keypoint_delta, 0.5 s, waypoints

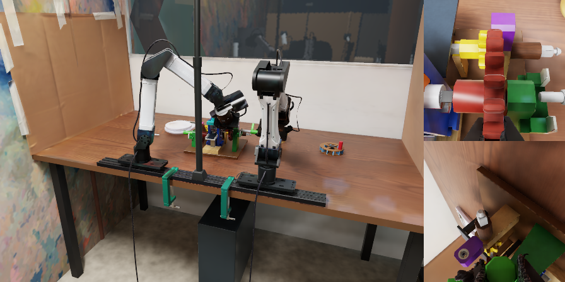R 210 463 1297, -34 56 76, -23 73 -64, 17. L 81 440 1307, 23 63 74, 96 -1 -29, 10. Camera 575, 0 36 93, 100 0 0

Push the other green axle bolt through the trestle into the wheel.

R500501500496512488504487511 L501505498491499504511499498
